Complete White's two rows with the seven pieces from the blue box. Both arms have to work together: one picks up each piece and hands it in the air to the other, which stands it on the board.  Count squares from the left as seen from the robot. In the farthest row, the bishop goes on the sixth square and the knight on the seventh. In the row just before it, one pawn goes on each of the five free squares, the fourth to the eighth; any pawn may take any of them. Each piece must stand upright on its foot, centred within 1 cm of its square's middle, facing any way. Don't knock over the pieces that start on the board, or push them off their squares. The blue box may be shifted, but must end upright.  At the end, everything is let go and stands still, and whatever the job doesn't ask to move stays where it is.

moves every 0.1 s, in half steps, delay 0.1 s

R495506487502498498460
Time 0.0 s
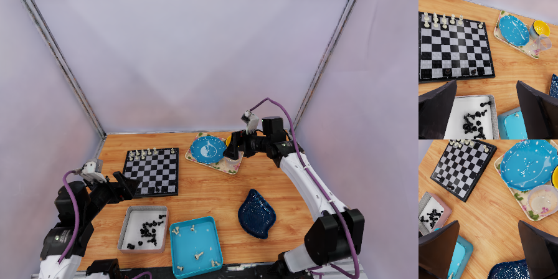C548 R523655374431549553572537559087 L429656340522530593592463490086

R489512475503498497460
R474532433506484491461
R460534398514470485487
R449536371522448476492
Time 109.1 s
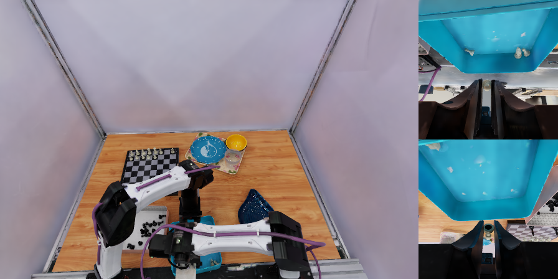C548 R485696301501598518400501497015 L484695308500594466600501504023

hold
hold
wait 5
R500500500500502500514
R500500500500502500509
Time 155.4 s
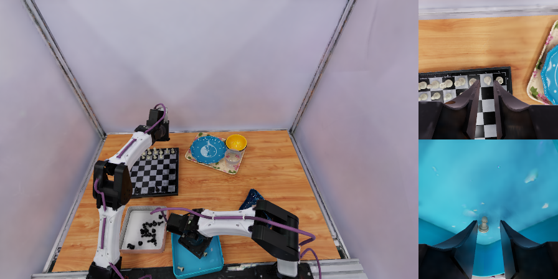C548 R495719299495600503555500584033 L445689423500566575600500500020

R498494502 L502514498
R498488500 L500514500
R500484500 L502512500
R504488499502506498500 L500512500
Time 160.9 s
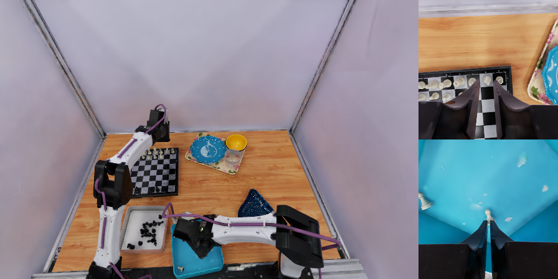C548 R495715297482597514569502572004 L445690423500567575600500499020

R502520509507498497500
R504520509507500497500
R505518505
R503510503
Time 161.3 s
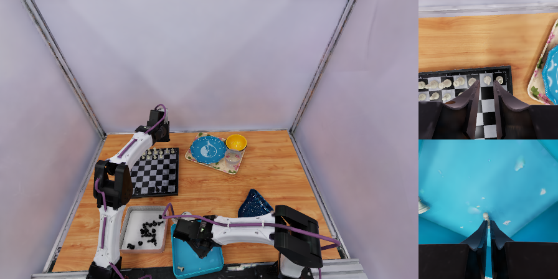C548 R495716298482597516569501573004 L445690423500567575600500499020

hold
hold
hold
hold
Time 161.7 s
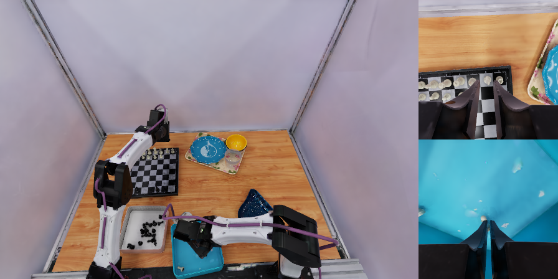C548 R495717299483597518569499572004 L445690423500567575600500499020

hold
R500496498
R500492498
R500492498498500500529
R500492498498500500529
R500492498498500500521
R501492496
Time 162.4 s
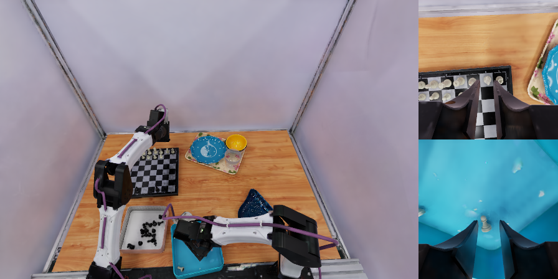C548 R495717299483597518569499572032 L445690423500567575600500500020

R501492496
R498492498
R498492498
R492492498501496504500
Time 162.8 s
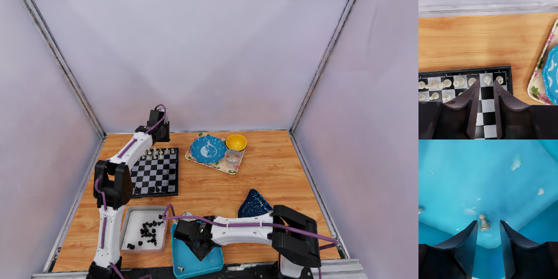C548 R496717299484597517569498572033 L445690423500567575600500500020

R486492497503492507500
R490492491505482513500
R491492486508472518500
R496500481510470519500
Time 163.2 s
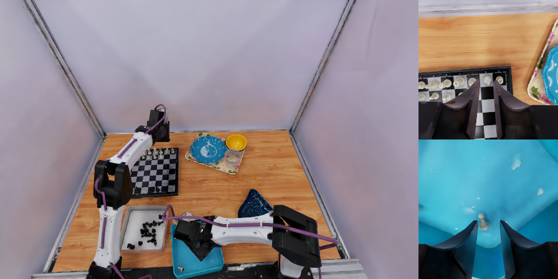C548 R496717299484597517568498574033 L445690423500567575600500500020

R501508476509470516500
R497514485506480512500
R497516493502488509500
R492510498503494507500
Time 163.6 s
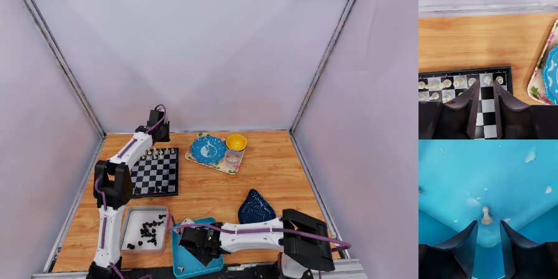C548 R498718295477596518557499582033 L445690423500567575600500500020

R493508496501496506500
R495508497501498506500
R497508497
R499508496
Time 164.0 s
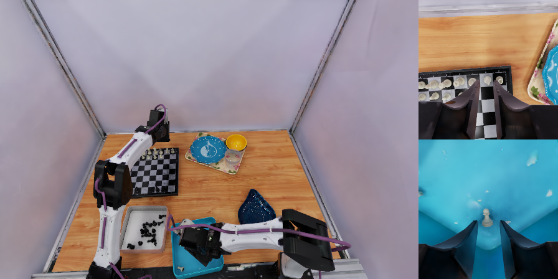C548 R497718296475595518556499583033 L445690423500567575600500500020

R499506496
R497506497
R497502497
R495498497
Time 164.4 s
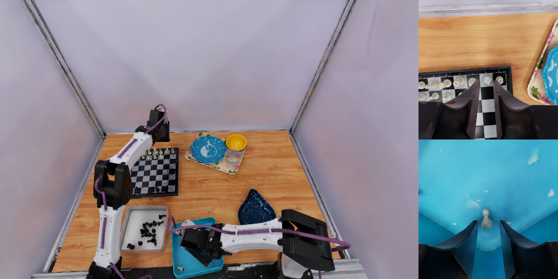C548 R498719296475595518556499583033 L445690423500567575600500500020

R495498497
hold
hold
hold
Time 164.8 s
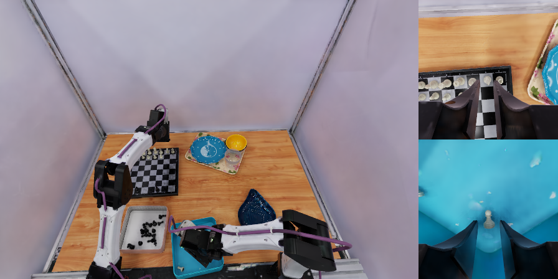C548 R497719295473594518556500583033 L445690423500567575600500500020

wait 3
R504502499
R504504499
R504506499
R502504500500500500477
R500502500500500500477
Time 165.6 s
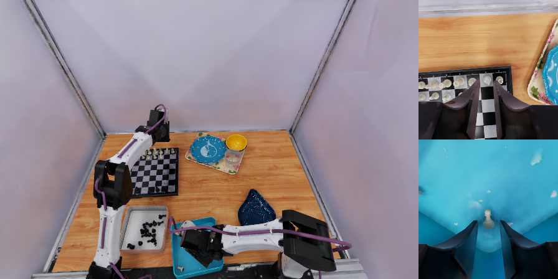C548 R497719295473595518556500583030 L445690423500567575600500500020

R498502502500500500483
R498502502500500500495
R498500502500500500495
R498500502500500500495
R506494499499500496504 L503496495
R515488497498500491500 L507492489502498498500
R516454500502504492500 L519494453500498498511
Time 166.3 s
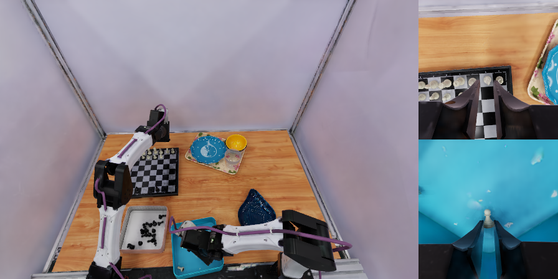C548 R498720295474595518555500583015 L445691423500567574600500500020

R518420504503506495500 L531488419498498498511
R493376523518524510500 L548470370490500491508
R468346542533540526500 L570446348487504485500
R461370555550562540500 L580438330470504477500
